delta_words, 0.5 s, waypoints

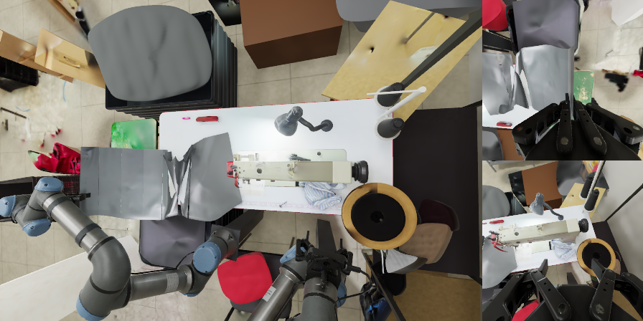R 25 761 -223, 7 88 47, 99 0 -16, 87. L -1070 901 -163, 9 100 0, -100 9 1, 5. Camera 1175, -29 96 1, 96 29 0

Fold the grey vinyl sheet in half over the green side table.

R open 1 L left 6 up 31 away 3 tipleft 3 close 4
